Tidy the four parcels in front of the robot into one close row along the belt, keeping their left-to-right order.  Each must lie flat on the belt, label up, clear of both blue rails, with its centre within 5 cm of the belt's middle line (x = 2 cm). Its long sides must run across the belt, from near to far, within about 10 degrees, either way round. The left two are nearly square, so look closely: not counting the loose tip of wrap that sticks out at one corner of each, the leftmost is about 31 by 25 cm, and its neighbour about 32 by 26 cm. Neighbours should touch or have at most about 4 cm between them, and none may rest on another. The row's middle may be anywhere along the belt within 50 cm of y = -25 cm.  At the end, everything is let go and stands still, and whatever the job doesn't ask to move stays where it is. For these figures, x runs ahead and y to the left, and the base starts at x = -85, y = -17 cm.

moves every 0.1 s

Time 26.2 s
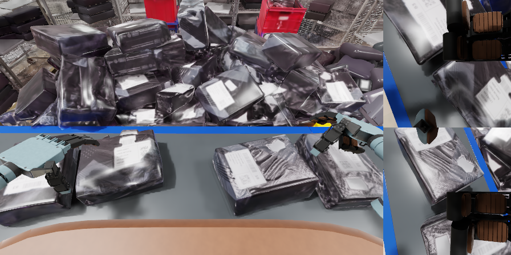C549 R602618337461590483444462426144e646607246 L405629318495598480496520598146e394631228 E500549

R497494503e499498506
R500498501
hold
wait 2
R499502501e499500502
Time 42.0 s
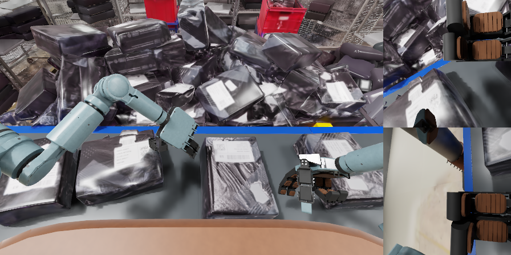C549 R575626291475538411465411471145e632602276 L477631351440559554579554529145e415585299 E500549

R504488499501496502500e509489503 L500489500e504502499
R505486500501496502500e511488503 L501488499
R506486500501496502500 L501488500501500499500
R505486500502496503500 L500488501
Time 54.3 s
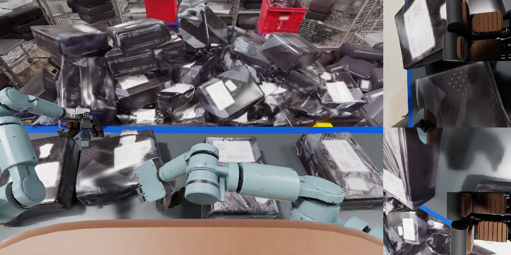C549 R482649315562562549579452462145e563593284 L395645358508561421467576555146e402605290 E500549

R500514502501499499500 L501513497e509503497
R500511501 L502510498499499499500
R502505503 L500504493499499498500
R506506504 L499499488498500497500
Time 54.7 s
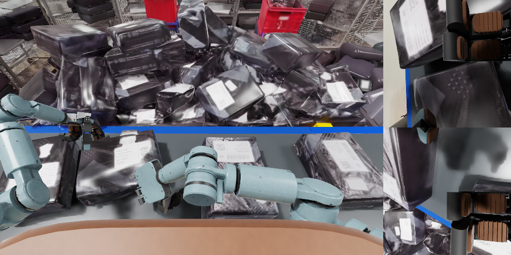C549 R481652315561562550579452463144e563593283 L395648355510559420468578554146e404607289 E500549

R505500505 L499499486498500497500
R504500507500502500500 L499499487498500497500
R502500506 L498499486498500497500
R502499507 L498498486498500497500
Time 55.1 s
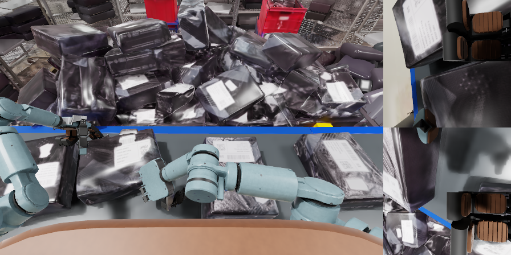C549 R483653317563561548578451461145e564593284 L395647350513557419472580552147e403608287 E500549

R503499507501501500500e503495505 L499499486497500497500
R503499506 L499499487498500498500
R506497507 L498499487498500498500
R508494506500499499500 L499499486
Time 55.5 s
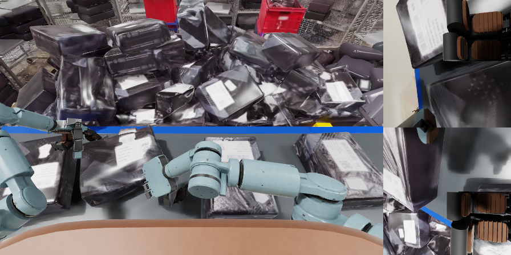C549 R486652320564560548577450460143e565592286 L394646345515554417474583550147e401610286 E500549

R509493505 L499499486499500498500
R508493505499499499500 L499499485499501498500
R508494505 L499500485498501498500
R509493505500500499500 L498500486
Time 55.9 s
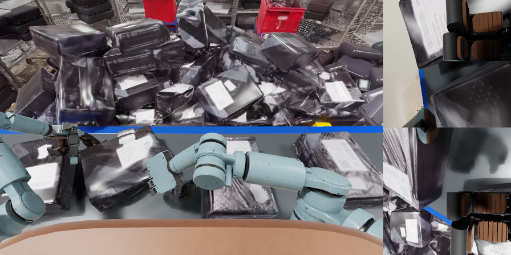C549 R490650322564560548577449462142e568591288 L393646339516553416476584549147e400612284 E500549

R509493504500499499500 L498499486498500499500
R508493505 L499499486
R508496505499498499500 L501499486499501498500
R509499506500497499500 L502500485
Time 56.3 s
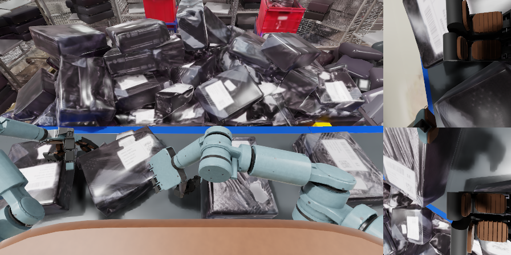C549 R492647324563560550578448465144e570590290 L393646333516551415478585547147e400614281 E500549

R509499506500497499500e504504499 L503500486499502499500
R510499505499497499500e503505499 L503500486
R509500504499498500500 L503499486499502499500
R509500506500497500500 L504500485
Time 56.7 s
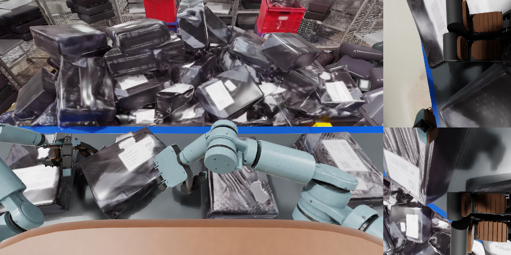C549 R496647326560559553579448469144e572591290 L393645327514550415480586547147e400617279 E500549

R509499506500497499500 L504500485499502499500
R510499505499498499500 L504500485498502499500
R509500507500497499500 L504499486499502499500
R509500510501497500500 L504499486500503499500
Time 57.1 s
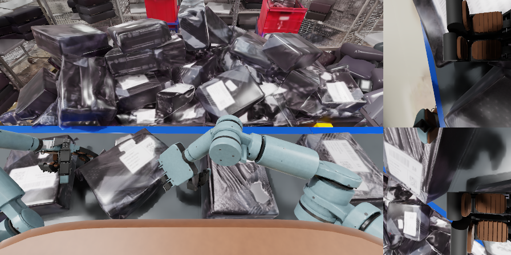C549 R500647328559559555580447472144e574590291 L394645321512549414482586547147e400618276 E500549

R509500511501498500500 L505500486500503499500
R500500500500500500500 L500500500500500500500
R500500500500500500500 L500500500500500500500
L501499497
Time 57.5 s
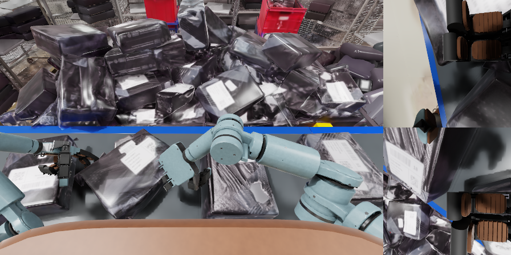C549 R499646328558559556580447474141e574590292 L395645319511549414483587547147e400619275 E500549

L501500498
hold
hold
R500494500 L501500502500497500500
R500488500 L502500505500495500500
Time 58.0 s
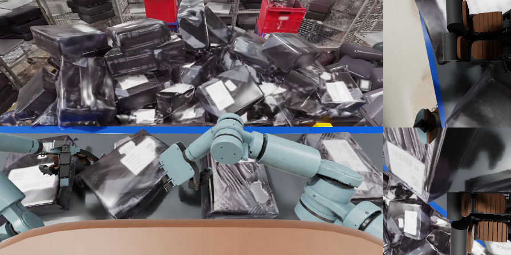C549 R500645328558559556580446474143e574589292 L396645320513549414482587547147e401619275 E500549

R500485501 L502500506500495500500
R500485501 L501500507499494500500
R500487500 L501500506499495499500
R500487500e496500498 L502500506500496499500
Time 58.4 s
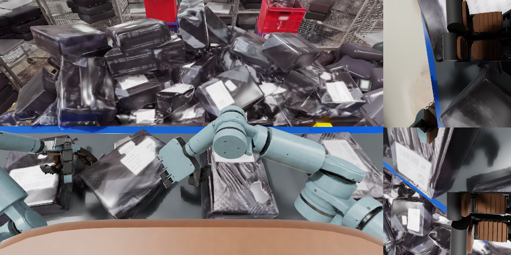C549 R500639328558559557580447473144e574587293 L397646322520548415479587544147e402619275 E500549

R499487500e494501497 L502500506500495500500
R498488499 L502499505500495500500
R499489500 L501499505500496500500
R500490500 L501500505500496500500e510496505
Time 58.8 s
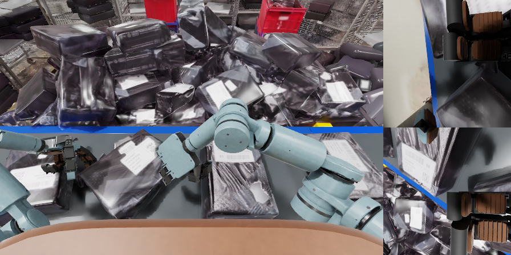C549 R500635328558559556580447473144e573586293 L397646324526547416477588542147e404618276 E500549

R500491500 L501500504500496500500e512496505
R500493500 L502499503
R500494500e496502497 L501499503500498500500
R500493500e495502497 L501500503500497500500
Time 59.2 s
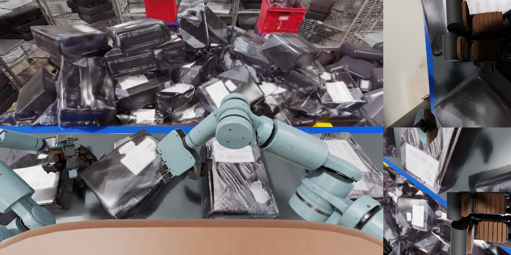C549 R500631328558559557580447473144e572586293 L398646326530547417475588541147e407617277 E500549

R499494499 L501500503
R499494500 L501500503499498500500e509495505
R499495500 L500499502e510495505
R500495500 L502499502500498499500
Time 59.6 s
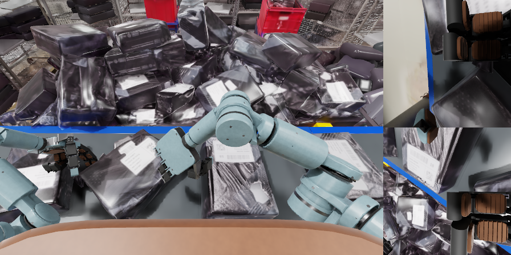C549 R500630328558559557580447473144e571585293 L398646326531547417474588540147e409616279 E500549

R500496500 L501499502
R500496500 L500499502500498500500
R500496500 L500500502
R500497500e496502497
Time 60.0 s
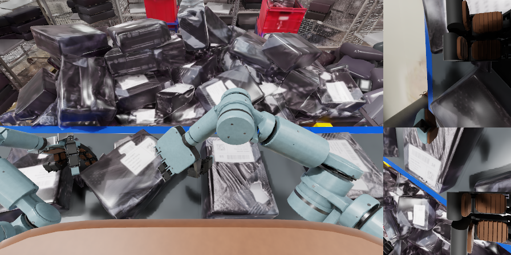C549 R500628328558559557580447473144e571585294 L398646327534547418473588539147e410616279 E500549

R500497500e496503497 L501499501500499500500e508496503
R499497499 L501499502e509496503
R499497500 L501499502500498499500
R500497500 L500500501
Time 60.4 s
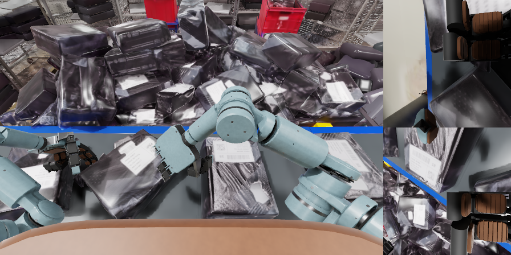C549 R500627328558559556580447473144e570585293 L398646328535547419472588539147e412615280 E500549

R500497500
R500497500 L500500501
R500497500 L500499502500499500500
R500498500 Le507497502
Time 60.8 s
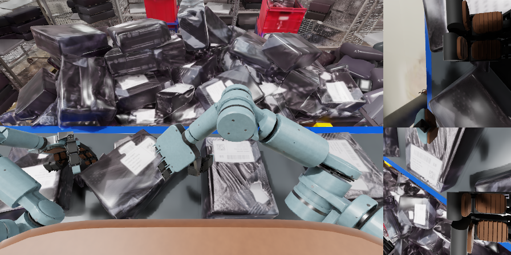C549 R500626328558559556580447473144e570584293 L398646328536547419472588538147e412615280 E500549

R500497499 L501500501500499500500e508497502
R500497499 L501500501
L500499501
L500499501
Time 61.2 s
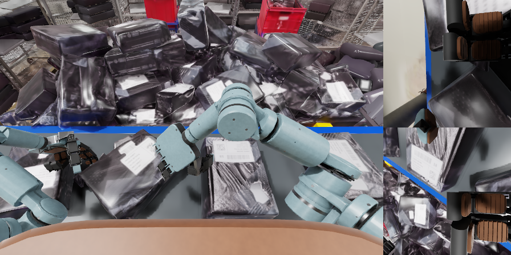C549 R500625328558559556580447473144e570584293 L399646329537547420472588538147e414614281 E500549

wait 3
R500500501e500499500
R500500502501499500500e500499500
R500499503503497500500e500500500
R500499505504496499500e500500500
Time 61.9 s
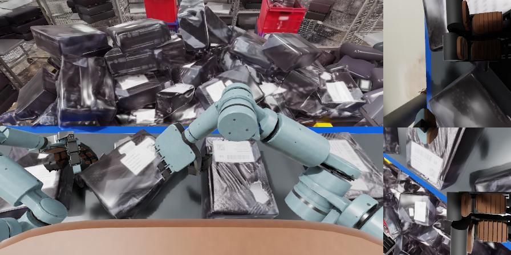C549 R500625329556557560581447475144e570584293 L398646329537547420472588538147e414614281 E500549

R500498507505495499500e499499500
R500498508506493499500e500500500
R500498509507492499500e500500500
R500497511509492498500e501500500
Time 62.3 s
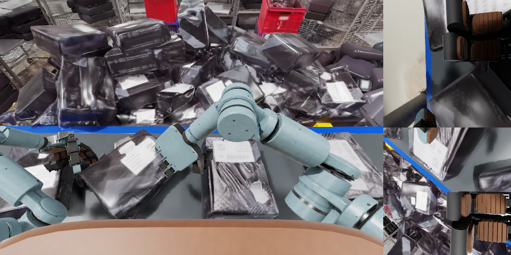C549 R499624333550549571583448478144e570584293 L398646329537547420472588538147e414614281 E500549

R499496512510490498500e500499500
R498495512510488498500e501500500
R497495513511488498500e501500500
R497494513512487498500e501500500
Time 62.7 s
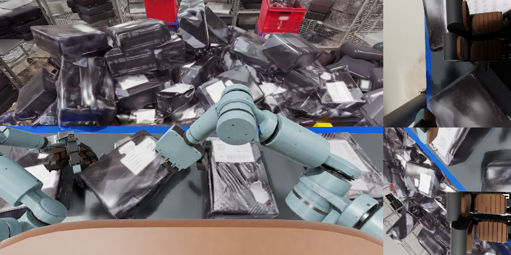C549 R498621338536534587585449485144e570584293 L398646329537547420472588538147e414614281 E500549

R497493513512486497500e501500500
R495492513513486496500e500499500
R493491512514485496500e500500500
R492490511514483496500e501501500
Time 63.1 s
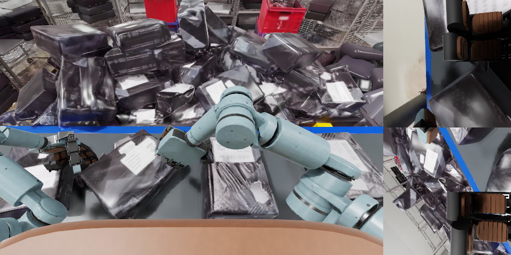C549 R496618344515513598584446494144e570584293 L398646329537547420472588538147e414614281 E500549

R492489510514482496500e502501500
R491489508515482496500e502501500
R490489507515482495500e502501500
R489489505515481495500e501500500
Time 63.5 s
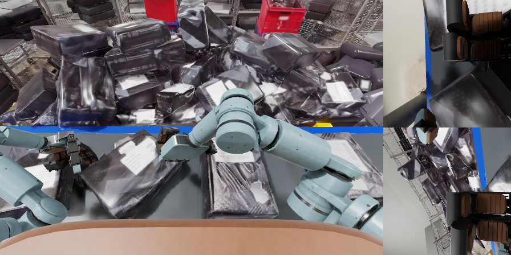C549 R491613347486490598580440505144e571584293 L398646329537547420472588538147e414614281 E500549

R488488503515480494500e501500500
R488489501515479494500e501500500
R486490498515479494500e501501500
R487491496515479493500e501500500
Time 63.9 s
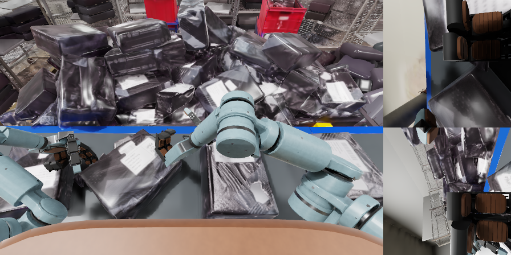C549 R485608347453471583570430515144e571585293 L398646329537547420472588538147e414614281 E500549

R487491494516479493500e501500500
R487492491515479493500e501500500
R488494489515478492500e501500500
R489495488515478491500e501500500
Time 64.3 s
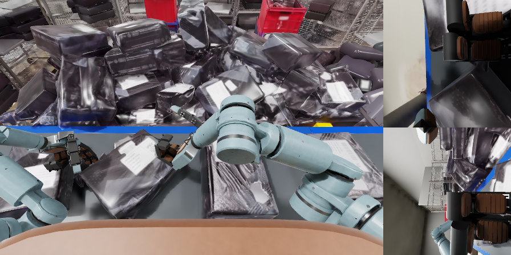C549 R479604343425461553555418518144e572585293 L398646329537547420472588538147e414614281 E500549

R490498486514478491500e501500500
R491499484514478491500e501501500
R493501483514478491500e501501500
R494503482513478491500e501501500
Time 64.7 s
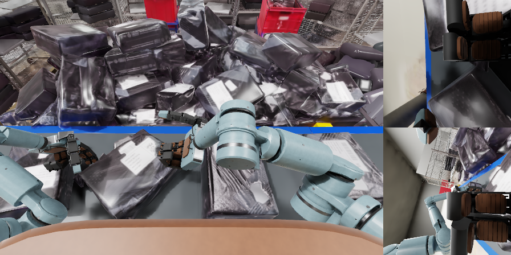C549 R475604335407466515536408515144e572585293 L398646329537547420472588538147e414614281 E500549

R496504482513479490500e501500500
R499505482512479490500e501500500
R500506482512479490500e501501500
R502508483512480490500e501501500
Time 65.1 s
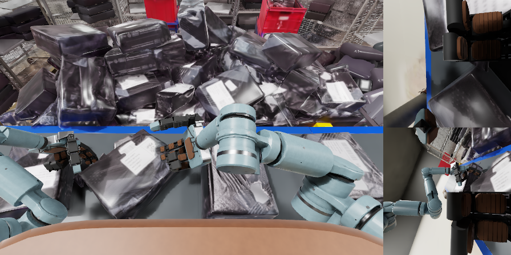C549 R474607327404482477517402505144e572586293 L398646329537547420472588538147e414614281 E500549

R504509483511480490500e502501500
R505509484510481490500e501500500
R507510485510481490500e501500500
R508510486510482490500e502501500
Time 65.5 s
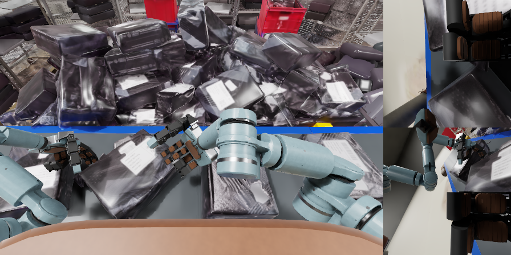C549 R477611319415503448501400491144e573586293 L398646329537547420472588538147e414614281 E500549

R509510487509483491500e501501500
R510510488508483491500e501501500
R511510490508485491500e501500500
R511509491508486491500e501500500
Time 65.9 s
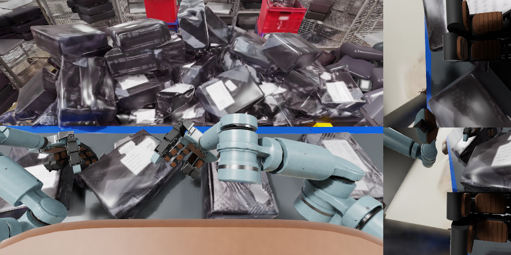C549 R481616314432522430491403478144e573586293 L398646329537547420472588538147e414614281 E500549

R512509492507486491500e501500500
R511508494506487492500e501500500
R511507495506488493500e501500500
R510506496505489493500e501500500
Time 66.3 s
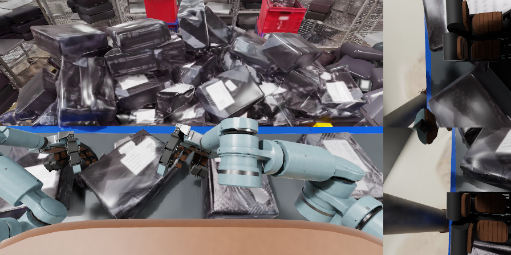C549 R486619311451537421485407466144e573586293 L398646329537547420472588538147e414614281 E500549

R510506497504491494500e500500500
R509505498504492495500e501501500
R507504497504492495500e500500500
R507504498503494496500e500500500
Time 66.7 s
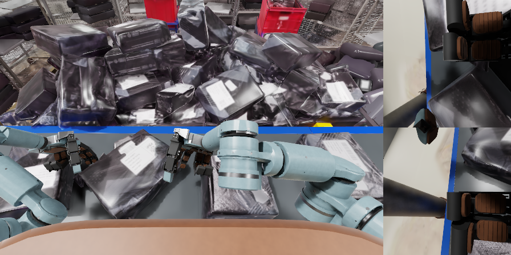C549 R490621310464545418482411458144e573586293 L398646329537547420472588538147e414614281 E500549

R505503499502496497500e501500500
R504502500501497498500e500499500
R502500500e500500500
Re500499500
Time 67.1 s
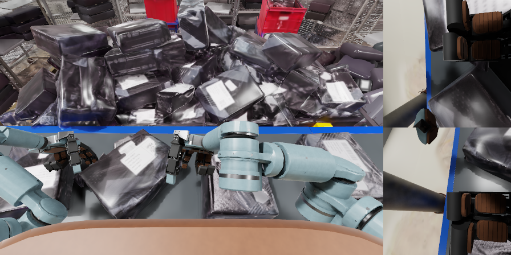C549 R491622310469547418482412456144e574587293 L398646329537547420472588538147e414614281 E500549

hold
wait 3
R501506500500499499500 L501499500500498500500
R501512501500499498500 L502499499500496500500
R500514501500499498500 L502499500499496500500
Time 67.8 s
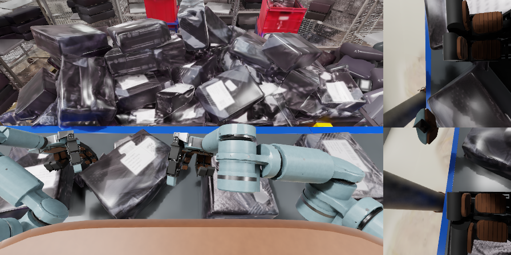C549 R491625310470548417481412456144e573588293 L399646329540546421471588537147e415614281 E500549

R500514500499499498500e494511491 L502499500499496500500
R500514500499499498500e494513490 L501499500500497500500
R499514498499499499500 L501499500500497500500e510495503
R500514500499498498500 L502499500499496500500e512494504
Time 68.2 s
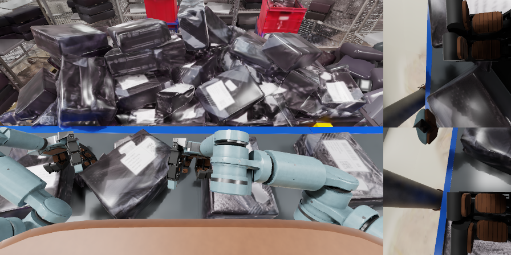C549 R491631310473548416479412456144e572591290 L399646329543546422469589534147e417613281 E500549

R500512500 L503498501499496500500
R500511501499499499500 L502499500
R501513501499498499500 L501500500501498500500
R501514501500497499500e498507494 L501500500
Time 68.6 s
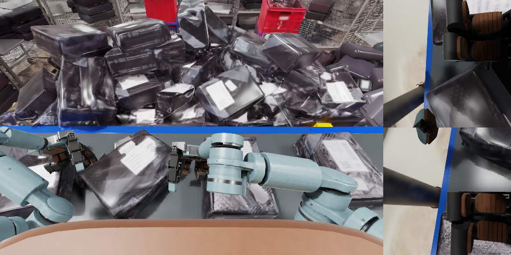C549 R492637311477548415479413456144e572593289 L400646329545546424468588534147e419612281 E500549

R501514501499497499500e498507494 L502500499500498500500
R500514501499498499500 Le508497500
R501514501499498499500 L501500500501498500500e508497500
R501514501499497499500 L502499500501497499500
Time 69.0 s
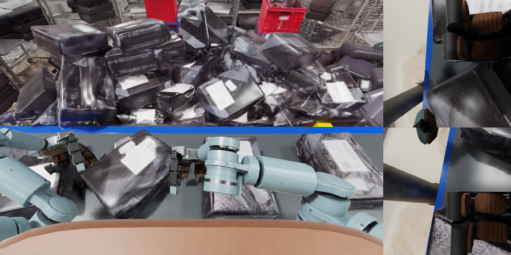C549 R492643311481547414479412457144e572595288 L400646329547546425467588534147e422612281 E500549

R500512501
R499505503 L504500495500501500500
R499499505 L507500490501502500500
R499498506501500501500 L508500488501502500500
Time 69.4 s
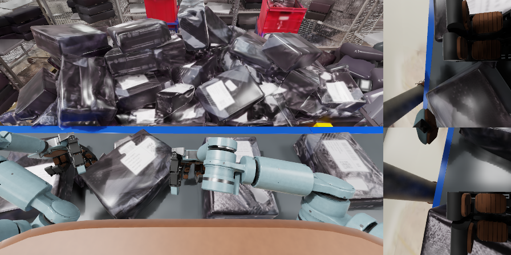C549 R492645312482547413479412457144e571595287 L402646326546547425467588535147e423613279 E500549

R498497507 L508500487500503499500
R497497506 L508500487500503499500
R497497506501501501500 L507500488500503500500
R498498506 L507500488500503500500
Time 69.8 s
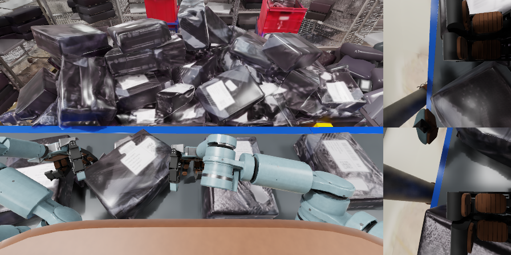C549 R491645315482548414480413456141e571594288 L404646321542548423468587537147e425615276 E500549

R499499504 L505500492
R500498506500502501500 L505500491500502499500
R501498509500503501500 L505499487500504499500e494508491
R502498510500504500500 L504499485500504500500e493509489
